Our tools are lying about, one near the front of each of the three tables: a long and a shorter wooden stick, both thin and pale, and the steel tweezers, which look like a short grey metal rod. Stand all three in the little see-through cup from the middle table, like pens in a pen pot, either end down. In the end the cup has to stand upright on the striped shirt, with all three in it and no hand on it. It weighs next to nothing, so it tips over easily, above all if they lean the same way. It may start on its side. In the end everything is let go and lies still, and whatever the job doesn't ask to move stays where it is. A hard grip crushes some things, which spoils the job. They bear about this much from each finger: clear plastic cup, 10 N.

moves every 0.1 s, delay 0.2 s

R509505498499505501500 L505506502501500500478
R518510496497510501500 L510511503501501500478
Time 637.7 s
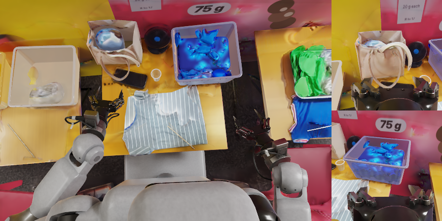C579 R575742294475557578595499531088e586692144 L443741320509555583599500489089e382709186

R530517492495516502500 L517520505501502499484e495500517
R538520491495520503500e491500496 L521523507502502499500e495502521
R546525488494524504500e492502498 L525532508502502501500
R550529485492525504500 L530535509502502500500
R553528486493527504500 L533539509502503499500
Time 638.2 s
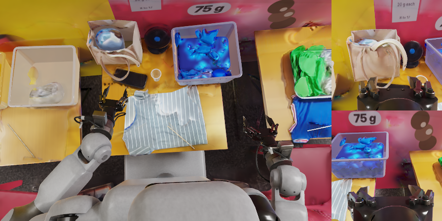C579 R592750290497563578600504501088e580695144 L451749324511551585599500487067e383712192

R554526488494527503500e488526512 L533538510503503499500e518521515
R555525488495527503500e503519514 L533540509503503500500e520521515
R555526487495526503500 L533539509503503500500
R555528488495527503500 L532539509502502499500
R555529490495527503500e517525528 L531539510503502500500
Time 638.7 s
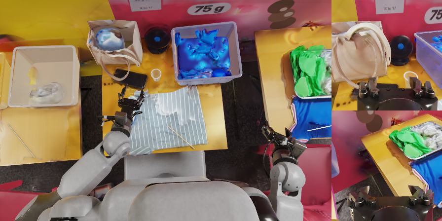C579 R621764284529572563588507453088e577706150 L468766329516545588598500482067e393723198

R552531493494526505500e520527535 L527534509503502500500
R553532493494526505500 L524531507501502500500
R551533495494527506500 L518523506501502500500
R549535496494528507500e517529554 L514518505
R546532498495525506500e525518550 L507511503
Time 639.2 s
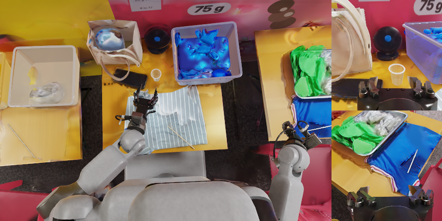C579 R648779280548580535554504416088e582720168 L481781334519541589598500479067e403731203

R542530497495522506500 L503504501
R531527497495518505500
R524519499497514504500e524497527
R511511500499507502500e521492509
R506504497
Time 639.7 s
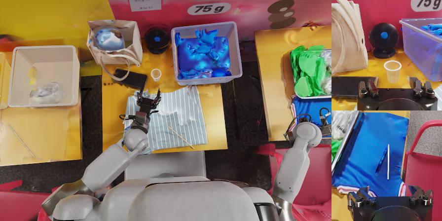C579 R666792280549587511520502402088e589729189 L483784334519541589598500479067e405733204

R499504498
R500502499
hold
hold
R508506501499500500460 L503504509501500500487
R517511504499499500460 L507508517501500500487
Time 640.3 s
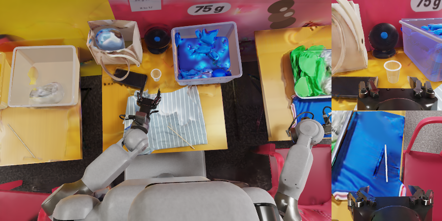C579 R668792280549587510519500402088e595726191 L483784334519541589598500479067e406733206

R527516506500499500460e529483507 L508511524500500500491
R532521506500499501460e534479509 L508512526
R527523500498500500469 L506512525
R515525498499501500482 L505511521
R506518500500500500494e510493504 L504509518
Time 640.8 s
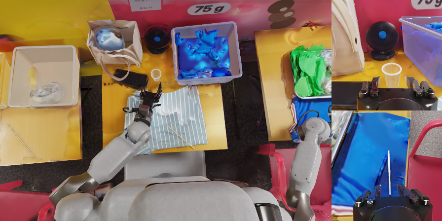C579 R680800283549587510520500402023e603721194 L486788345520540589598501478055e411736212

R504510499e512490501 L504509517
R502505499 L503505510
R499507499 L501502503
R499505499
R499505499
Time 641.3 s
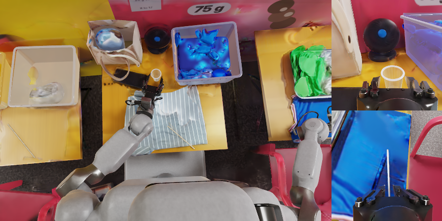C579 R682806283549586511520501402017e606719196 L487791351519540589598501478055e415737217

R498504499e503497501
R498504499
R498504498
R497504498
R498504498
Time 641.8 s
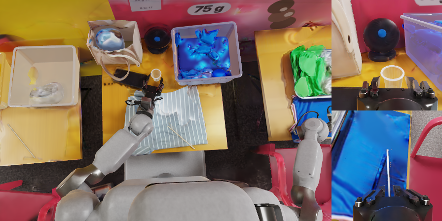C579 R682806284550586511520501402017e607718196 L487791351519541589598500478055e415737217

R498504498
R498503498
R498503498
R498503498
R498503498
R498503498
R498503498499500501483
R498503498499500501483
R497504498499500501490
R498503498
R498503499
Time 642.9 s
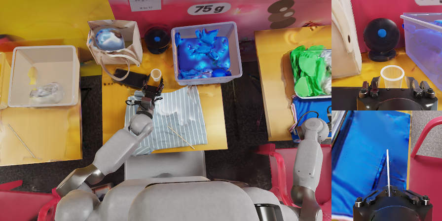C579 R682806284549586511520500402004e607718197 L487791351519541589598500479055e415737217

R498502499
R498502499
R498502499
R498502499
R498502499
R498502499
R498502499
R498502499
R498502499
R498502499
R498502499 L500500500500500500495
R498502499 L500500500500500500495
R498502499 L500500500500500500495
R498502499 L500500500500500500495
R498502499 L500500500500500500495
R498502499 L500500500500500500495
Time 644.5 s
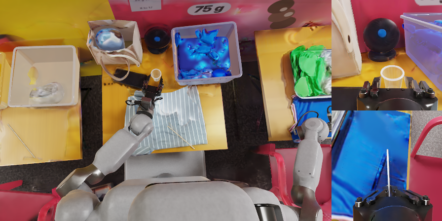C579 R682806284549586510520500402005e607718197 L487791351519541589598500479049e415737217

R498502499 L500500500500500500495
R498502499 L500500500500500500495
R498502499 L500500500500500500495
R498502499
R498502499
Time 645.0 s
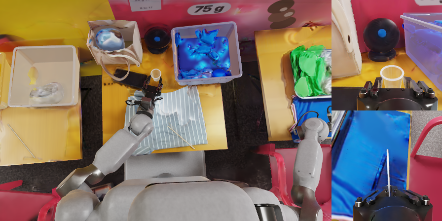C579 R682806284549586510520500402005e607718197 L487791351519541589598500479043e415737217

R498502499 L500500500500500500508
R498502499
R498502499
R498502499
R498502499
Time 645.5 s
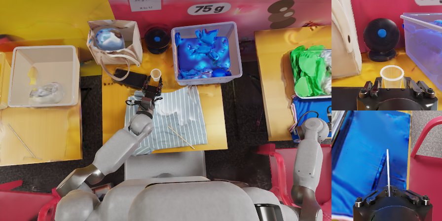C579 R682806284549586510520500402005e607718196 L487791351519541589598500479043e414737217

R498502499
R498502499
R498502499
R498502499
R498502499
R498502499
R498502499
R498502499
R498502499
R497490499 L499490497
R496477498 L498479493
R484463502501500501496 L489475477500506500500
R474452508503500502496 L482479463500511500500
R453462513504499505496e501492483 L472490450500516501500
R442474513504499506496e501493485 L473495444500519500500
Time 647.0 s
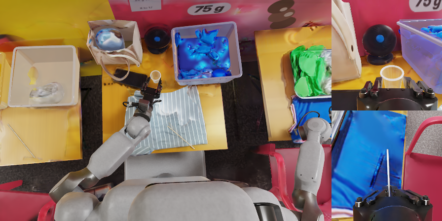C579 R674796281545589508519500402005e606717192 L484784342526542587596501471043e404731212

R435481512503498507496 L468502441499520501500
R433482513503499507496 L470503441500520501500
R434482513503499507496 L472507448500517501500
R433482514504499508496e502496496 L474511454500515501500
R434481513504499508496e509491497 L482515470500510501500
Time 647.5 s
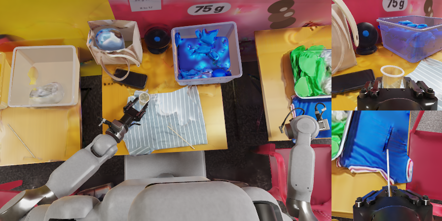C579 R642789284532594511519505402005e604717186 L473784314555541573580500440042e380711201

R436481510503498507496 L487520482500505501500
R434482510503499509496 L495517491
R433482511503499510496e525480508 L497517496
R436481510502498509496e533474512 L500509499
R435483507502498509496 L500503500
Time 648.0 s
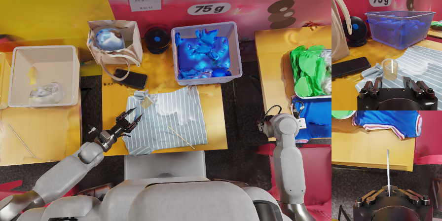C579 R607782287514598514516512402005e606715187 L468791305561540568574500433042e375704199

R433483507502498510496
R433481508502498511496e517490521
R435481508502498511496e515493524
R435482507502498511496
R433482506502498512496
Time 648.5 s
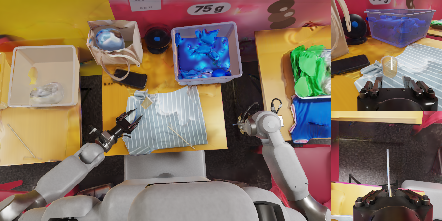C579 R573775287495599515515515402005e614710195 L468791305561540568574500433042e375705199

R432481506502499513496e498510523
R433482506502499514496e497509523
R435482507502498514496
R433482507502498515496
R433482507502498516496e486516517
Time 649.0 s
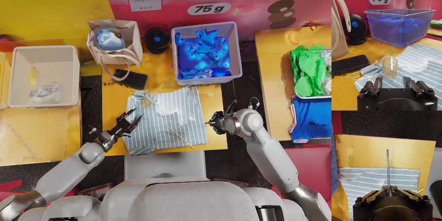C579 R538768288470594514513519403005e611716205 L468791305561540568574500433042e375705199

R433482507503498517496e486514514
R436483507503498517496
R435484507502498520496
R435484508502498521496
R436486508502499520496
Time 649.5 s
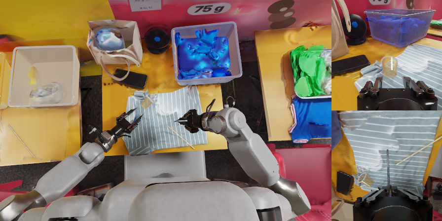C579 R503759289441579514510525404005e599727210 L468791305561540568574500433042e375705199

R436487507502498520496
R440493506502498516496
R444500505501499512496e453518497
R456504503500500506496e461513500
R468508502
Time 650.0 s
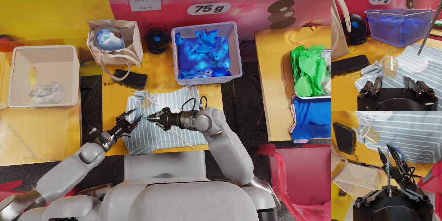C579 R470754291418556513505530405005e580736208 L468791305561540568574500433042e375705199

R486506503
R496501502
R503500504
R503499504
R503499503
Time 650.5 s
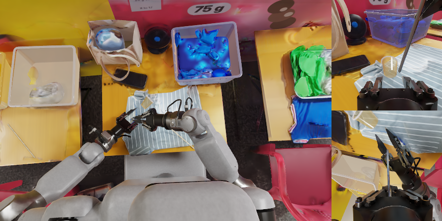C579 R462757291417555513504529404005e571740208 L468791305561540568574500433042e375705199

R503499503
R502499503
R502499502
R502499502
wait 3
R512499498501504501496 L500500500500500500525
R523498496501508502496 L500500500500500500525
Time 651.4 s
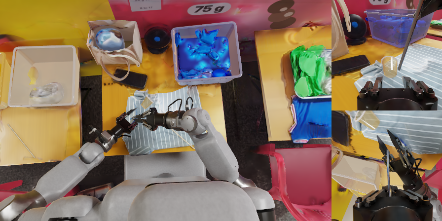C579 R462757291417555513504529404005e573738204 L468791305561540568574500433042e375705199

R540497490501512503496 L500500500500500500518
R550494489501516505496
R556495487501518505496e501470420 L508493504496501500500
R555495487501518505496e490466422 L516487508492502500500
R544495490501515504496 L525474515489503503500
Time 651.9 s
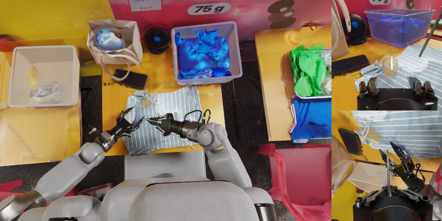C579 R483755289420549534480531407005e578731184 L469792305561543566574499433066e375705201

R535497492500511503496 L528471518486504507500
R517498496500506502496 L525468520486505512500
R506500498e492497492 L520472519487505516500
Re492501498 L515476517489504518500
L513479514489504518500
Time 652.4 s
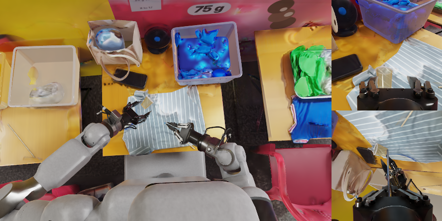C579 R497753286424545547463530412005e576720163 L477784311554570547571493430066e375703216

L509483511488504519500e497415629
L495490509486505525500e514386640
L483493508483504530500e539368639
L474492511482503534500e566354632
L462492514482502537500e585351612
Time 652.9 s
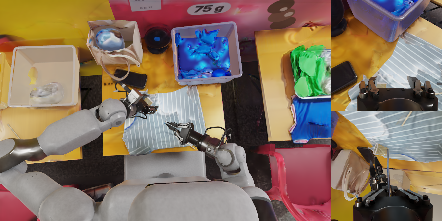C579 R497753286424545547463530412005e574721162 L488778313541587527567491427066e382683253

L453491519484501537500e603354588
L454489525490500531500e597381555
L466489526496500521500e578421525
L483496511498500509500
L493500503500500503500
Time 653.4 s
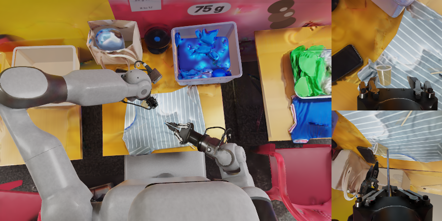C579 R497753286424545547463530412005e574721162 L478775315503600502567499426066e410641288

L497501500
hold
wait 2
L500512499500500500495
L501523499500500500495
L500533498499500500495e520514509
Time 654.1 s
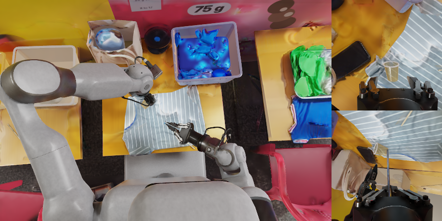C579 R497753286424545547463530412005e574721162 L476776316501600502567501426065e419636291

L500536499500500500495e522516510
L498532501500500501495
L498528499499500501495
L501524500
L501523499
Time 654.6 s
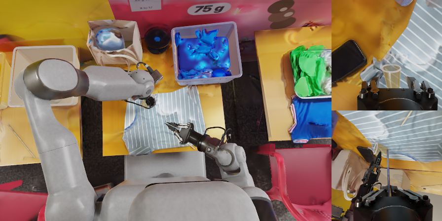C579 R497753286424545547463530412005e574721162 L477791316501600502568501426057e424643294

L500514499
L500505499
hold
hold
hold
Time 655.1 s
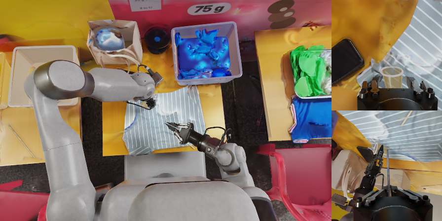C579 R497753286424545547463530412005e574721162 L477797316501600501568500426056e426648295

L501501499500500500495
L501501500500500500495
L500501500500500500495
L500500500500500500495
L500500499500500500495
L500500499500500500495
L500500500500500500495
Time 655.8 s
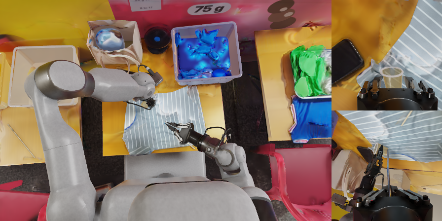C579 R497753286424545547463530412005e574721162 L477797316501600501568501426048e426648295

L500500500500500500495
L500500500500500500495
hold
hold
hold
